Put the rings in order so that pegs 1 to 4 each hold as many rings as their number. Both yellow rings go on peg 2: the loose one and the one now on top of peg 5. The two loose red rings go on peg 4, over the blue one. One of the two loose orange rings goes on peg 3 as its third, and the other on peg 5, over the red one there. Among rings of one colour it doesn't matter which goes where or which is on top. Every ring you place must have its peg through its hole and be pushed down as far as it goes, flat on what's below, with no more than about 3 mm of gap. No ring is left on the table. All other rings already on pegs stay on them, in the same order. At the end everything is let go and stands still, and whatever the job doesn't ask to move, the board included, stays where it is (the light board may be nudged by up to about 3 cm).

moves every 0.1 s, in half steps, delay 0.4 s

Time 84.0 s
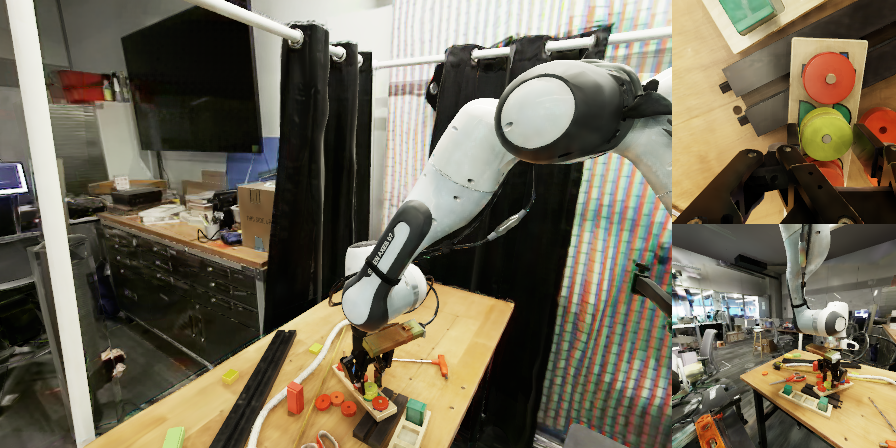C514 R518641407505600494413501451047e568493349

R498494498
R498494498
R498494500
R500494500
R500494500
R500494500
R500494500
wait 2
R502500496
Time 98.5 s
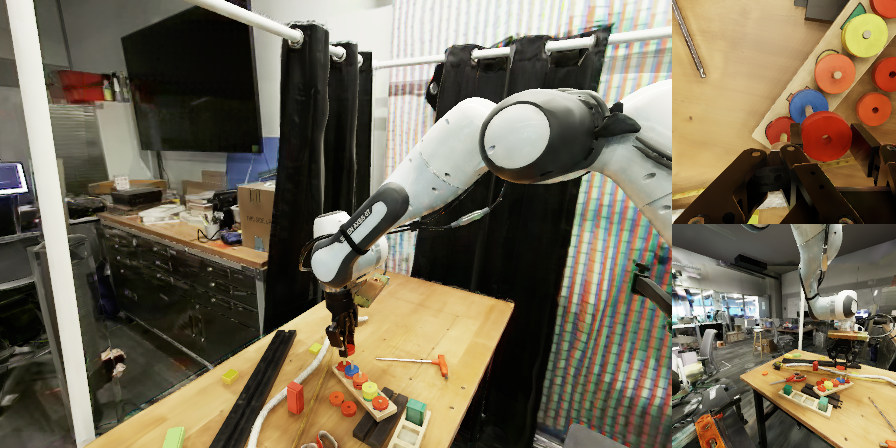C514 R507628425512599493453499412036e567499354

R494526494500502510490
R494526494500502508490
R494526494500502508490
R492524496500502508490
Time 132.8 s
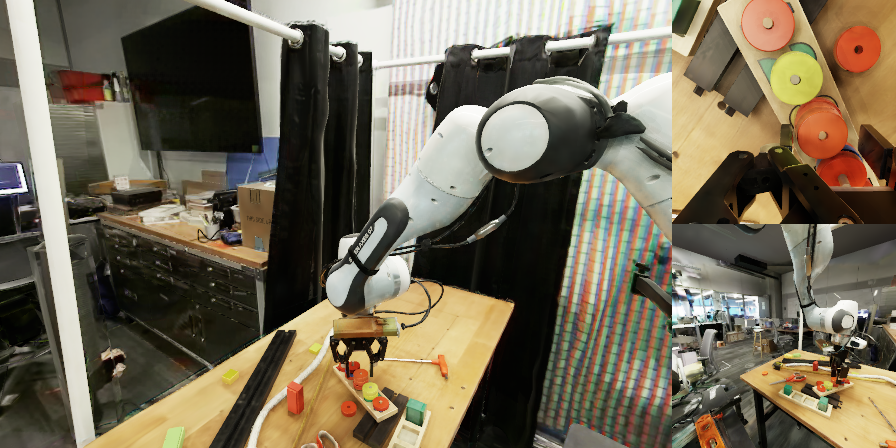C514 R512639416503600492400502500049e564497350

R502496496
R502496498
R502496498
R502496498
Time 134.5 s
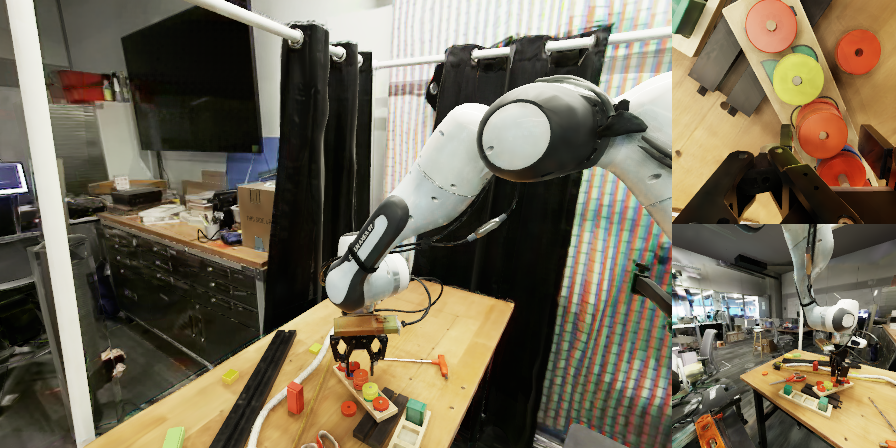C514 R512638416503599490400503499049e564496349

R496486490502462500505
R500494490504454500500
R502498490504448500500
R502498492504446500500
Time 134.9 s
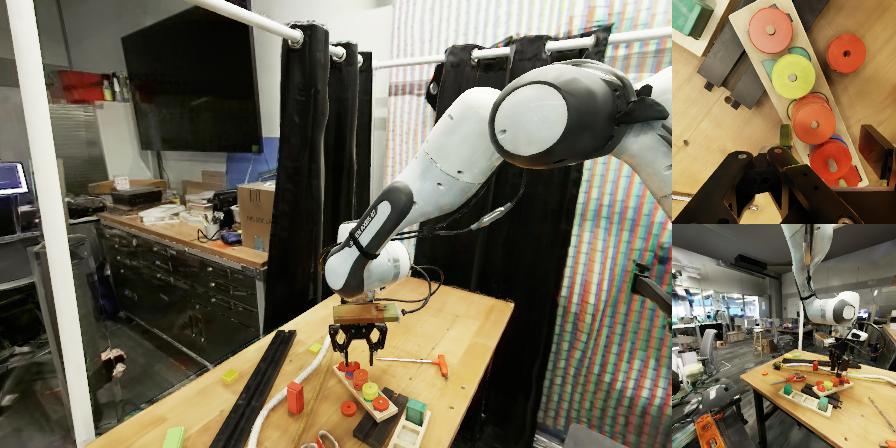C514 R511630415502599490400502494055e566493347

R502498492506444502500
R500498492506444502500
R498498492506444502500
R496500494508444504500
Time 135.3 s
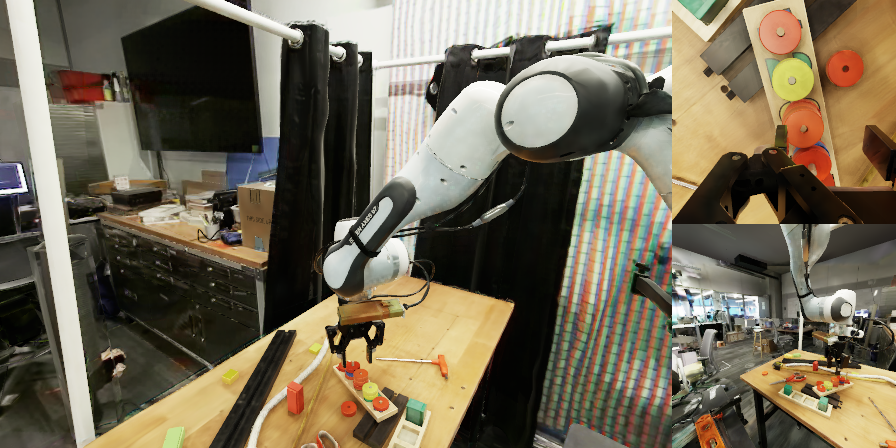C514 R510629413503599491404501471055e567491346

R494502494508444504500
R494502494508444506500
R494502494508444506500
R492502494508442506500
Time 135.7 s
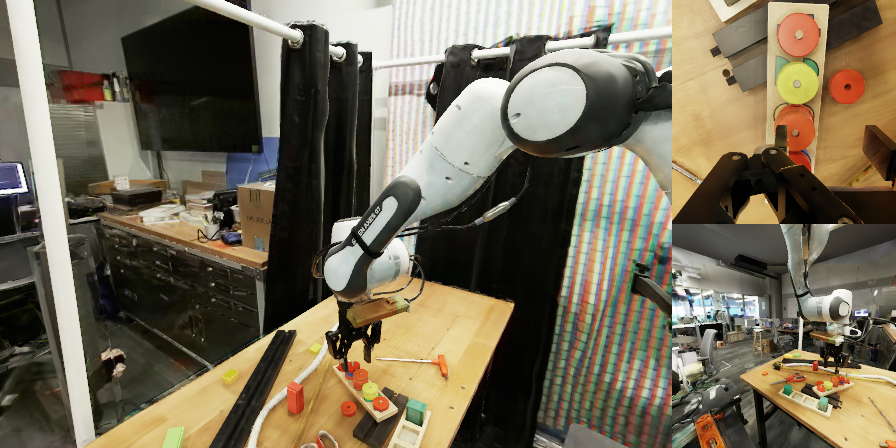C514 R509629410505599491416499445055e568490346

R492502494508442506500
R492502494508444506500
R492502494508444506500
R492502494508444506500
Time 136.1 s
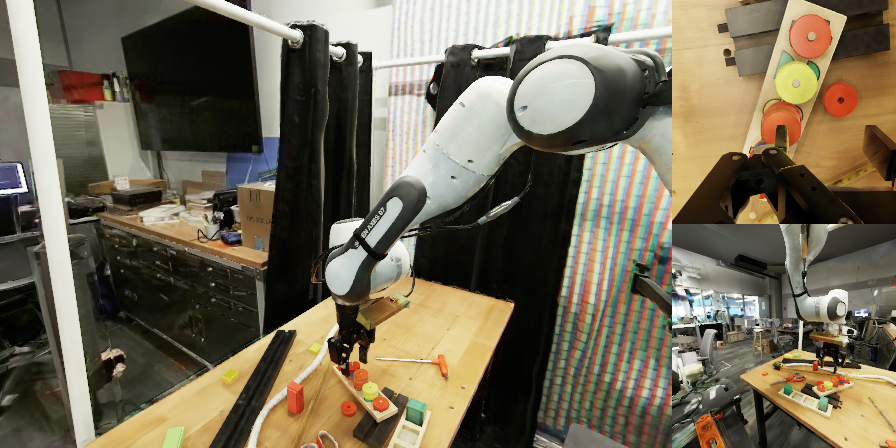C514 R509629408505600493435498424055e569490346

R492502494508444506500
R492502494508444506500
R492504494508444506500
R490504496508444506500
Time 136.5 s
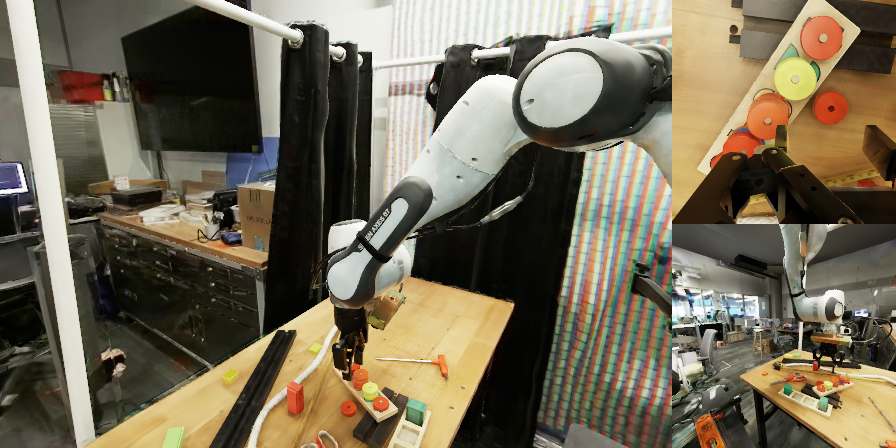C514 R507629406505600494459497409055e571489346

R490506498508444508500
R490506498508444508500
R492508498508446508500
R492510498508450508500
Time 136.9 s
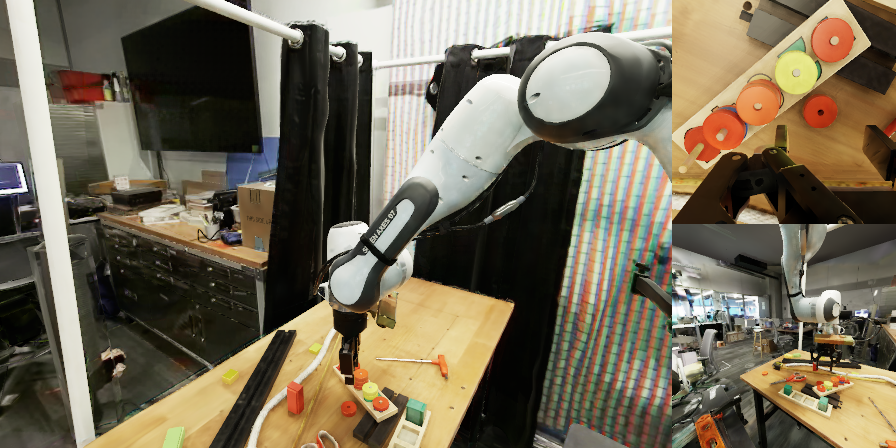C514 R507629404504600496486496401055e572488347

R490524496506466506500
R488536496506480506500
R486550500506490504500
R486560504506494504500
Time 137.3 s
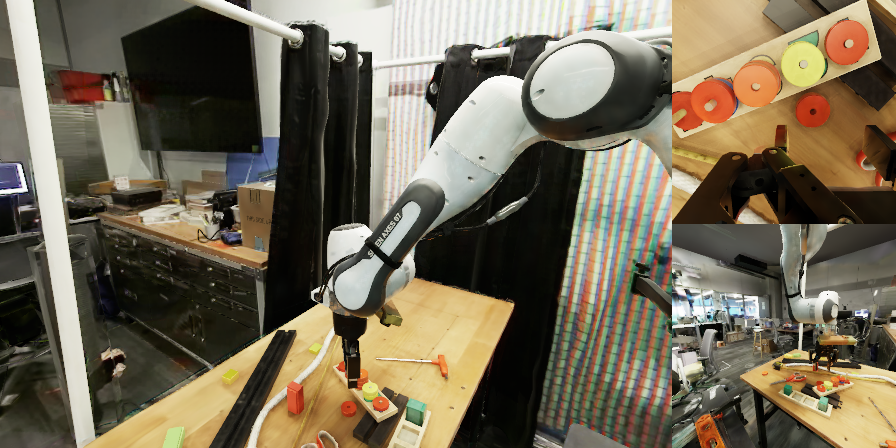C514 R506630402503600497513497401055e573488348

R484562505506496504500
R484560509506498504500
R484548513506498504500
R483542517508500504500
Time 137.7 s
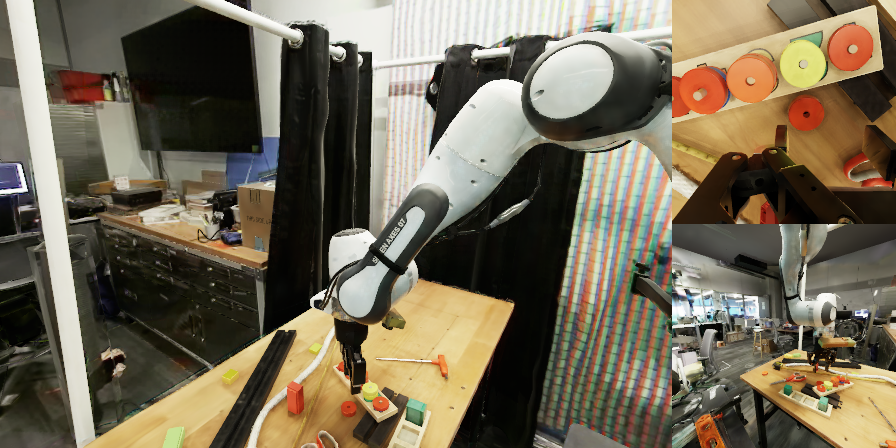C514 R507633400503600497521497402055e573489349

R481536519508500504500
R481536519508500504500
R481538519508500502500
R479538519508500502500
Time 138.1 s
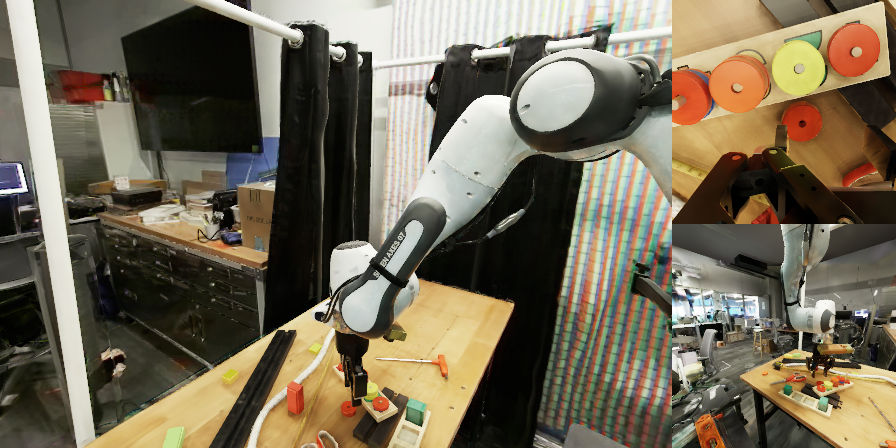C514 R507639399502600497522496402055e572492351

R479536519508500502500
R479530519508500502500
R479524519508500504500
R479520519508500504500
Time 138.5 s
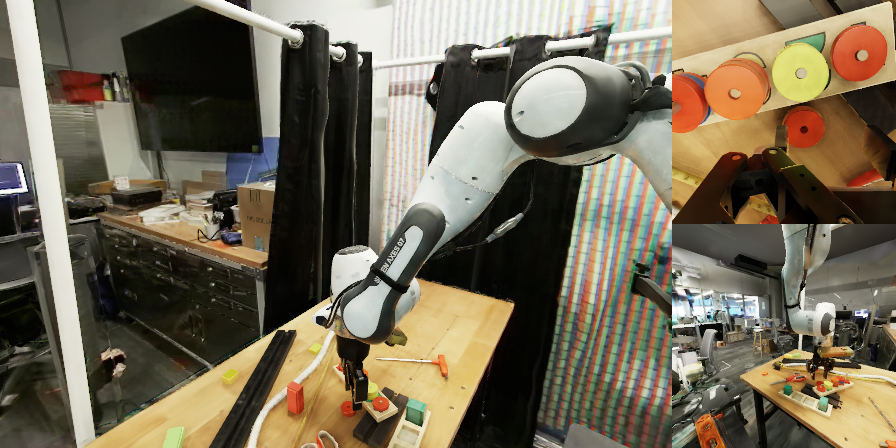C514 R507642399502600497522496402055e571494352

R481520517508500502500
R481520517508500502500
R484518513506502502500
R488514508
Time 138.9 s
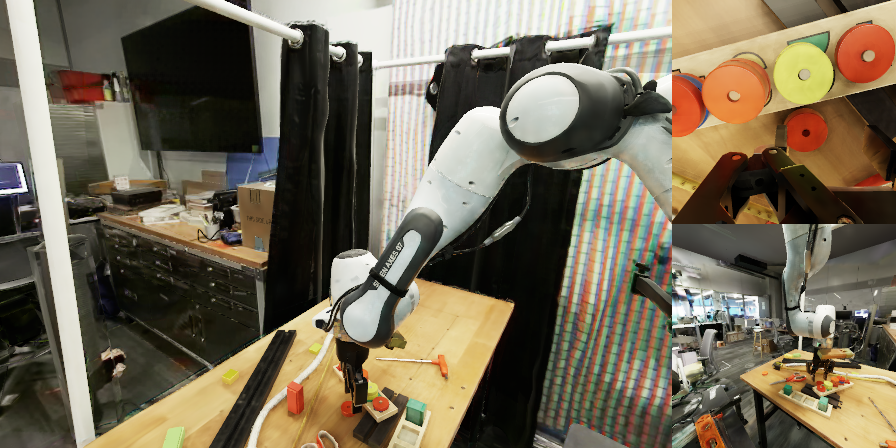C514 R507643399502600497522496403055e570495353

R494508506
R498500504
R502496502
R502494500
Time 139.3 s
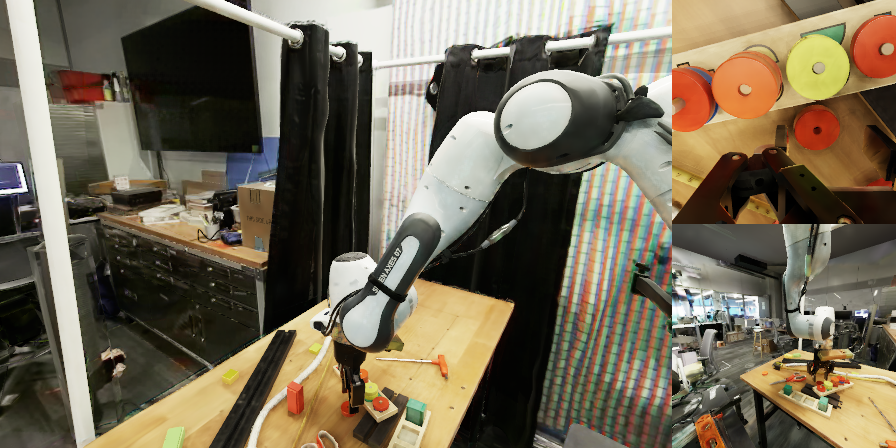C514 R505645401501600499522499402055e569496353

R502496498
R502496496
R502496496
R502496496
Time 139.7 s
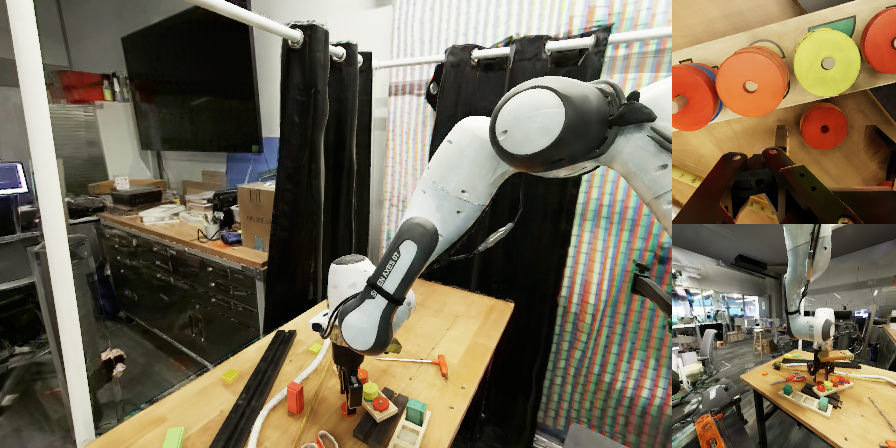C514 R504646402500600500522500402055e569497354

R502496496
R502496496
R502496496
R502496496
R504496496
R504496498
R504496498
R504496498
R504498496
R504498498
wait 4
R500504502
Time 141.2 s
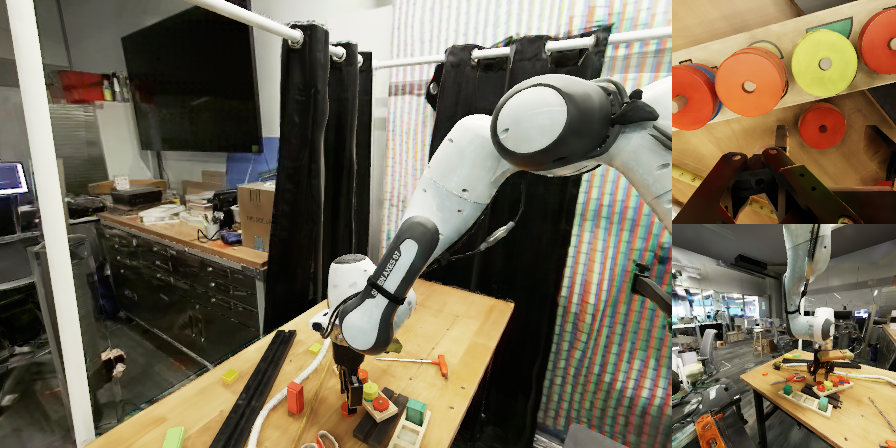C514 R504645402500600500522500402055e569497353

R500508502
R500512502
R500516502
R500520504
R498524504
R498524504
R496526504
R496526506
R496524506
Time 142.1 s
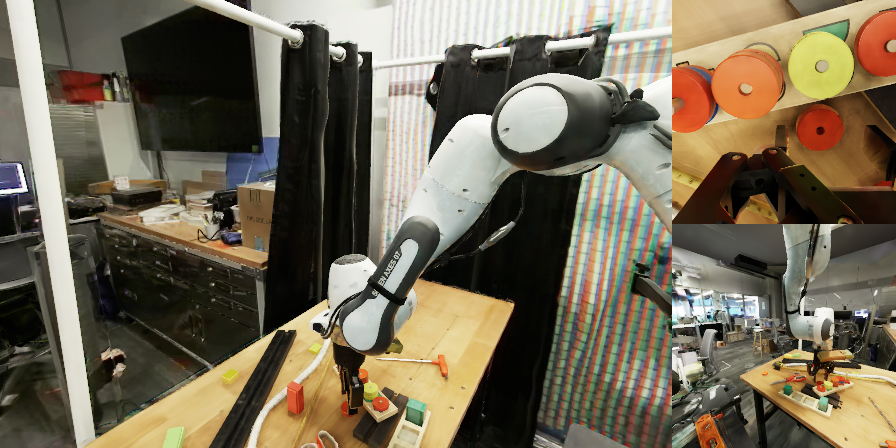C514 R505646401501600500522500402055e569497353

R494522506
R492520508
R492520508
R492518508
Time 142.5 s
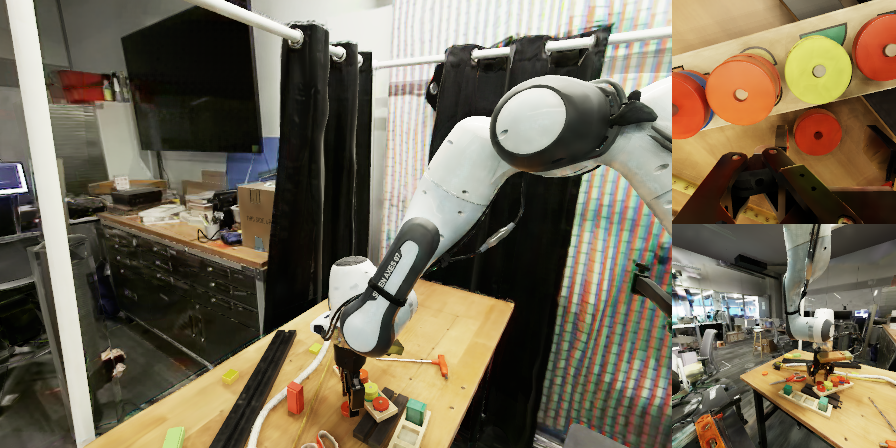C514 R506647401501600499521499402055e569497354

R492518508
R492514508
R492508508
R492502506
R494498504
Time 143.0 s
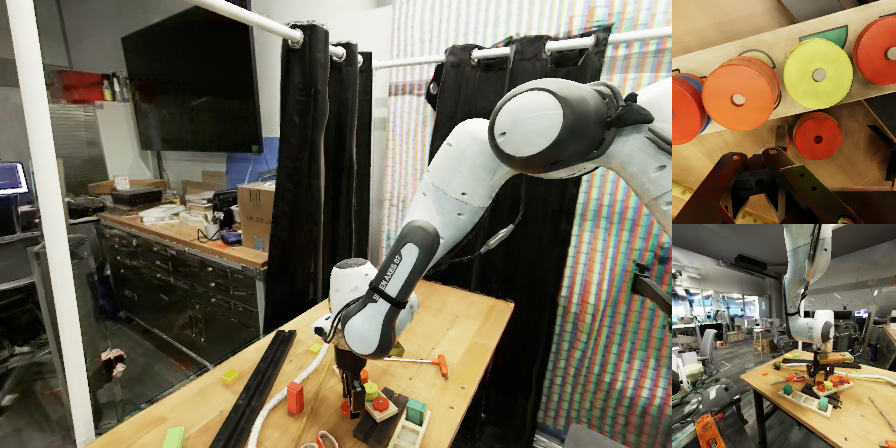C514 R506648401501600499522499402055e568498354

R498496500
hold
R504498498
R504498498
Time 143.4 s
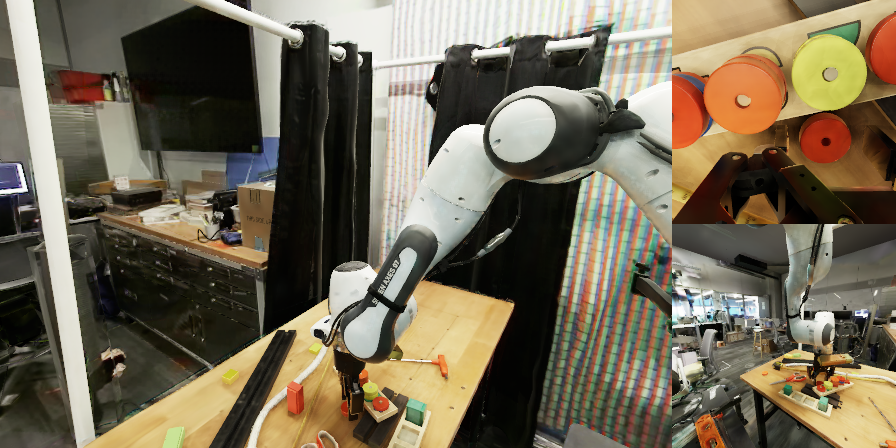C514 R505650402500600500522500402055e568500355

R504498498
R502498498
R502498498
R502498498
R502498498
R502498498
R502498498
R502498498
R502498498
R502498498
R502498498
R502498498
R502498498500500500460
R502498498500500500460
R502498498500500500460
R502498498500500500460
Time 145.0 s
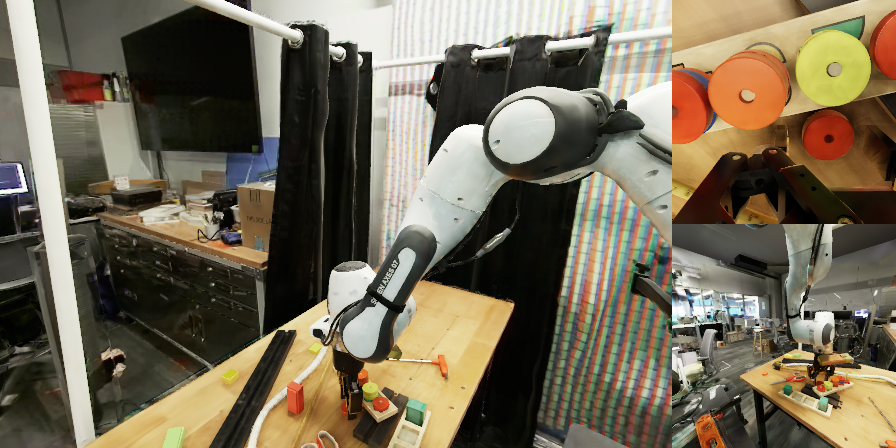C514 R504650402500600500522500402055e567500355

R502498498500500500464
R502498498500500500464
R502498498500500500464
hold
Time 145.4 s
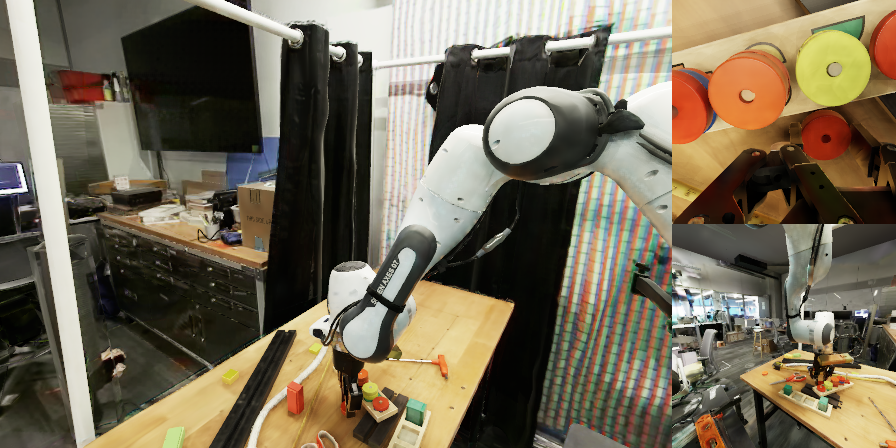C514 R504650402500600500522500402036e567500355

hold
hold
hold
hold
hold
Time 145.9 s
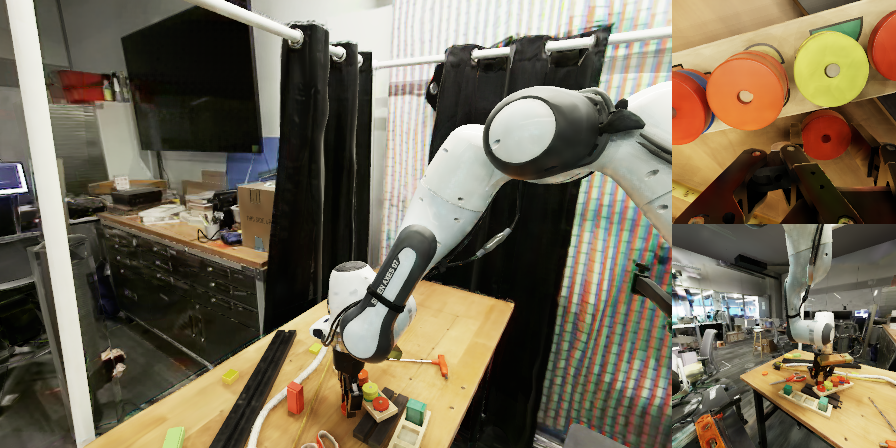C514 R505650402500600500522500402035e568499355

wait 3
R502484498
R504468496
R504436496
R504412494
R502398496
R500396498
R504416506496508500490
